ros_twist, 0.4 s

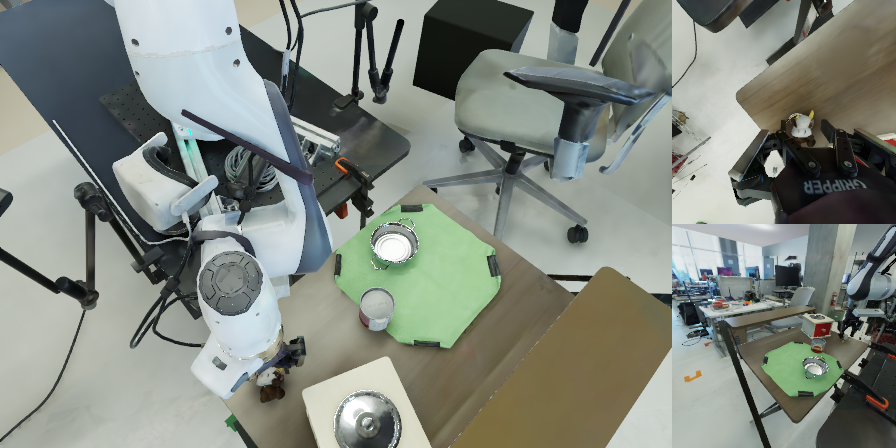R 509 -239 37, -3 0 -100, 51 86 -1, 64. Camera 760 -299 810, -43 37 -82, 65 76 0

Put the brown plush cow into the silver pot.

twist: {linear: {x: 0.000, y: 0.001, z: 0.002}, angular: {x: 0.01, y: 0.00, z: 0.00}}
gripper: {position: 0.065}
